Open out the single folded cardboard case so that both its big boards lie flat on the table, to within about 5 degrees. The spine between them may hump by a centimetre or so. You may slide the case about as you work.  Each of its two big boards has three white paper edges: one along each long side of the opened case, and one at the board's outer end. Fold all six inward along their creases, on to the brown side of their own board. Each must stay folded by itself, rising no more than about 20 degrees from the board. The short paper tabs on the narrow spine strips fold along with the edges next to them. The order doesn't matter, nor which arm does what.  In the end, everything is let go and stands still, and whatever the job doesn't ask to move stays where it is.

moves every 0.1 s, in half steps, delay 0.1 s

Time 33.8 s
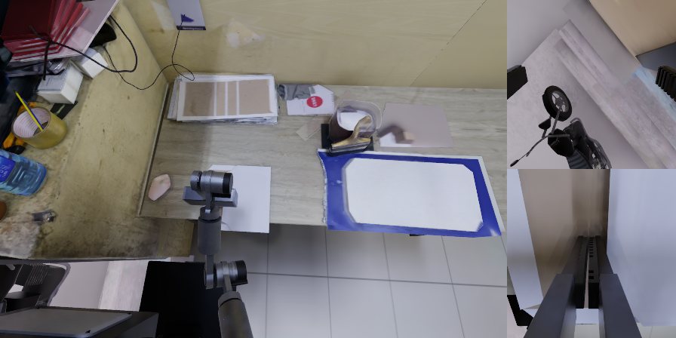C569 R462720298502600499600498493002e467678241 L290639297502595531571521432093e257625269

hold
hold
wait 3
R502502500500500498505
R504504500500500494505
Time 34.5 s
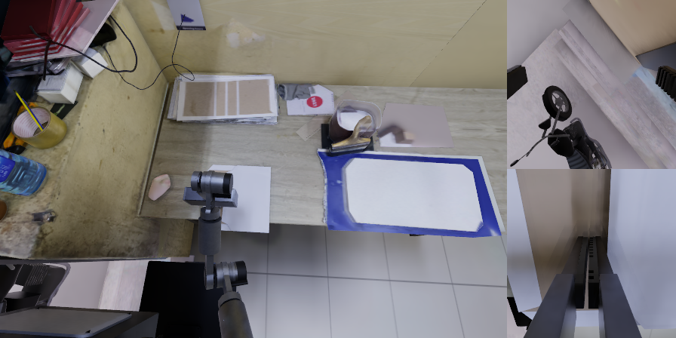C569 R462720298502600499600498493002e467679240 L290639297502595531571521432093e257625269

R506502500500500492508
R508500500500500492507
R508500500500500492510
R508500500500500492508
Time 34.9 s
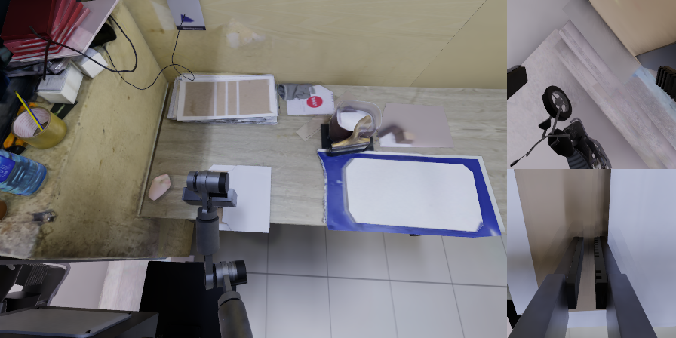C569 R462720298507600499600493494010e467678241 L290639297502595531571521432093e257625269

R506498500500500492510
R508498500500500492508
R508498500500500494510
R508500500500500496507
